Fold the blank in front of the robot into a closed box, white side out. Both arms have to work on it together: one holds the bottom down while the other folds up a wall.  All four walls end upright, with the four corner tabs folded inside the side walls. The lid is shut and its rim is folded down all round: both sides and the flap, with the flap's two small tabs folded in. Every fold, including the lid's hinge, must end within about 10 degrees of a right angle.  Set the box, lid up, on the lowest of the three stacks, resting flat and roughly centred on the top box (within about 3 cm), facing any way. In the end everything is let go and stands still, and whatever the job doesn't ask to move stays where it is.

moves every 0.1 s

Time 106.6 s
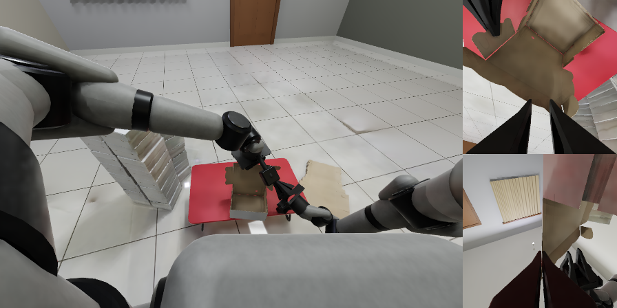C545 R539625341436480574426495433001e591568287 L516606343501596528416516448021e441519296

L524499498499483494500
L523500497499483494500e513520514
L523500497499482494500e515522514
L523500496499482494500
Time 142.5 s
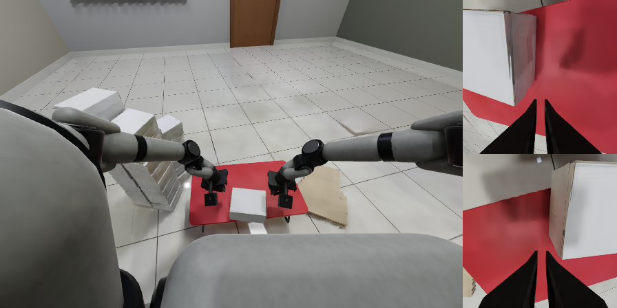C545 R546646337482598501402482513020e598537292 L496647342536593504407536507019e439541296

R505484502499500500540e505493496 L486497488502496490540
R504487503500500500540e505495496 L484499491501496494540
R502489502499500500536 L486498490501496493540
R500489501498499500522 L489496489502496490534
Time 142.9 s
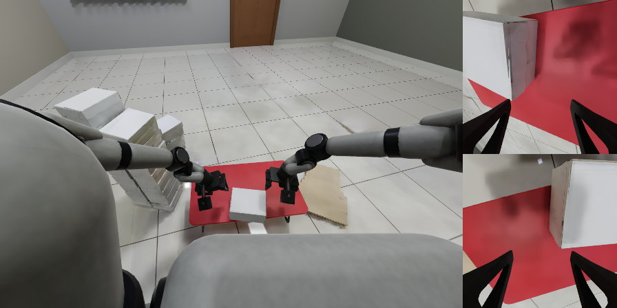C545 R547642338483598500402483513074e599535291 L492645340547588509412547504078e434540292

R499486503498500500507 L486497486501495489517
R499487505 L485500489500496494506
R496491506 L489499488501497493500
R493494505 L493497486502497490500
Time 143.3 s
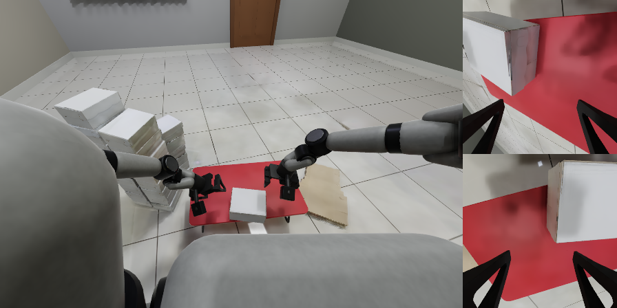C545 R546638339483599499402483513078e598533292 L489644337557581514418557501089e429540287

R490493507499500500500 L490499481501496489500e483506480
R491494505 L489501485500496494500e485506483
R491495505499499500500 L493501487501496493500
R490497505 L497499487503496491500
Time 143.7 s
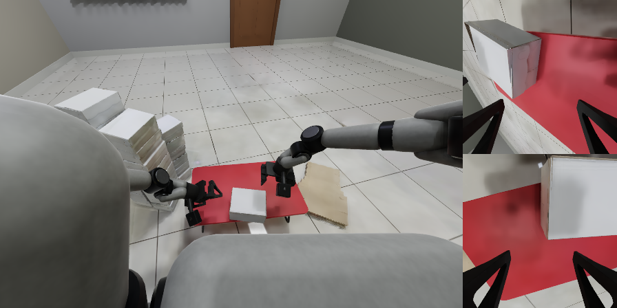C545 R543637341484599497402484513078e596534294 L486645331565574518425566498089e424543282

R487497506498500500500 L497499484502495489500
R489497503 L496500486501496493500
R490498504 L498501487501497493500e490510485
R490499503 L502500485502497490500e490514483
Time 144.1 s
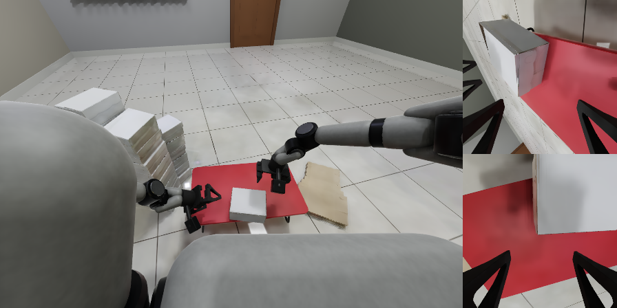C545 R539637344484599497402485513078e594535296 L487644328573564524434575498089e421546277

R487499504498500500500 L501504480501495489500
R489499502 L498505482500496493500
R490499502 L500503485500497492500
R490499503498500500500 L501501485501496490500
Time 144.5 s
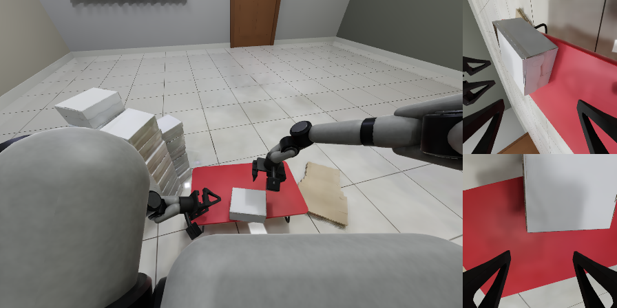C545 R536637345485599495402485514078e591536298 L487643327579553532445583499089e417555268

R487499504 L502508472499496489500
R489498503 L502514465496498493500
R489499501498500500500 L504513468497498492500
R490499503 L503504479500497490500
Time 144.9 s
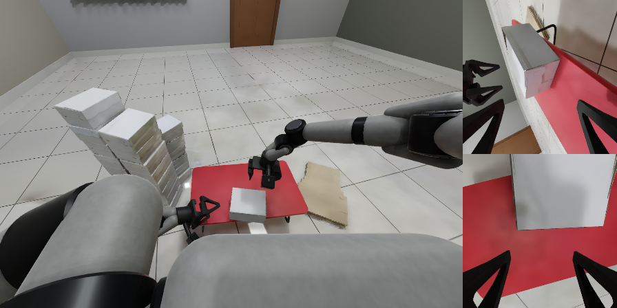C545 R532637347485599494402486514078e588538300 L486645321582544536454589498089e416570251

R487499504e493508504 L505505476500496488500
R489499502e496507503 L512511467496498489500e537557433
R494506499497499500500 L515510472496497490500e545548447
R498512498497499500500 L510502488500498493500
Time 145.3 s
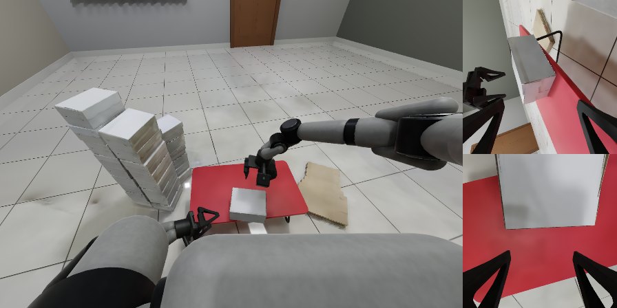C545 R529638348485599492402486514078e586541301 L488649313585536538463593494089e427589229

R498515499497500500500 L507496498503497494500
R497517499 L507501495502499494500
R496518498497500501500 L507505493501499493500
R496518498497500501500 L507505493501499493500
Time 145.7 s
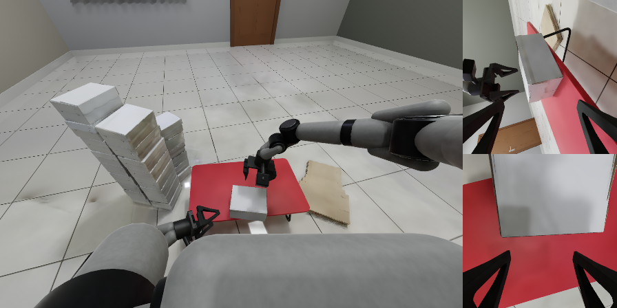C545 R525639349485598488402487514078e582543303 L487643312586529542470595495089e432594222

R496519500497500501500 L505506494501498494500
R497514500 L505503495501499495500
R496515499498500501500 L506504496502500495500
R497516499 L506504498502499494500e513526491
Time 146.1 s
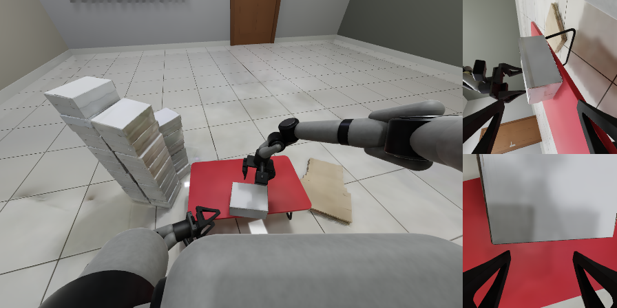C546 R525644348485598485402486513078e582549304 L489645310586524545475597496089e439602216

R497518500498500500500 L507505498502498494500
R497519499 L507507497501498494500
R495516500498499501500e498523501 L507504497502499494500
R496517499 L506504498502499494500e514526493
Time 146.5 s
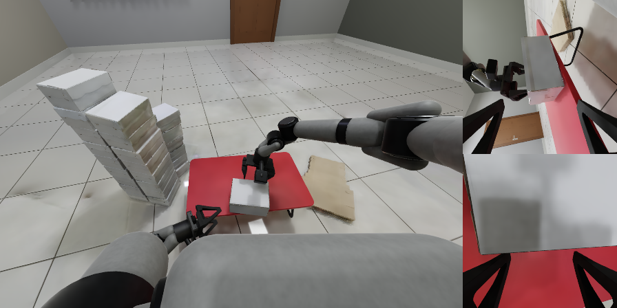C545 R523637350485597484402487513078e580543306 L491634311586517548482598497089e443598214

R496518499498500501500 L507506497501499494500e521523494
R497517497 L506504498502499495500
R497510495499499500500 L506505499502498495500
R496505492499497501500 L507506499502498493500
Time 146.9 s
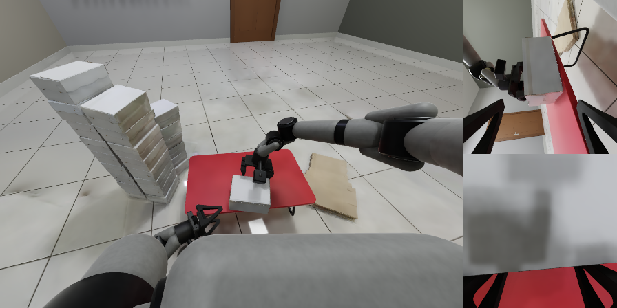C545 R523638347484597481402487514078e581545304 L494631309586511550488599498089e450601211

R496501490500497501500e509510496 L508505498502498492500e512526494
R499502492500497500500 L508506499503498493500e508526494
R503506493 L506508500502498494500
R502506493500498499500 L505507500502498495500
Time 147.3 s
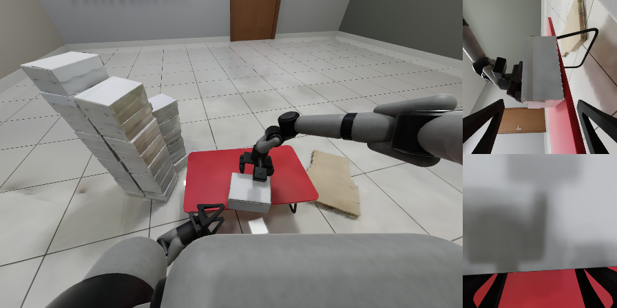C545 R518629342484597480401486509078e580539301 L492624307584503554497600499089e452600207

R500503493 L505503500502499495500
R500502496500498500500 L503503499
R501503494
R500502493500498499500
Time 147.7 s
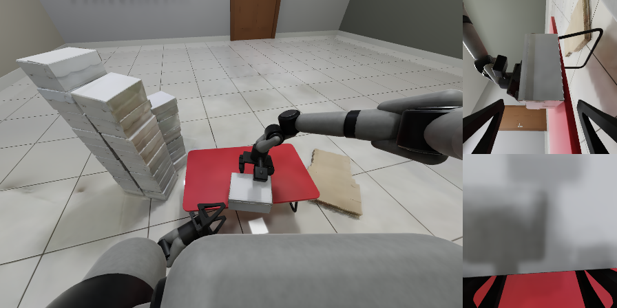C545 R519630342485597480401486508078e582540302 L494625308584500554500600500089e458604208

R500501493
R500500495
R501500495500499500500 Le507503502
R501501494500498500500 Le507503502
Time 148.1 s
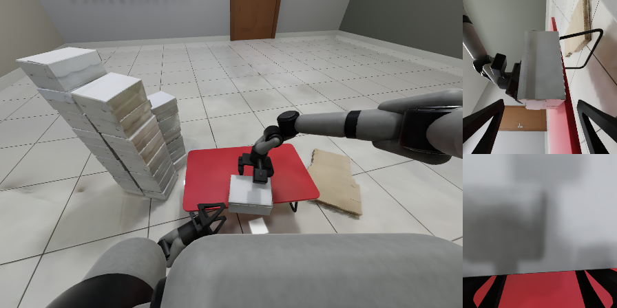C545 R518630340485597480401486506078e582539302 L495625308584500554500600500089e458604208

R500501494 Le507503501
R500501494500498500500 Le508503501
R500501494 Le508503501
R500501494500498500500 Le508503501
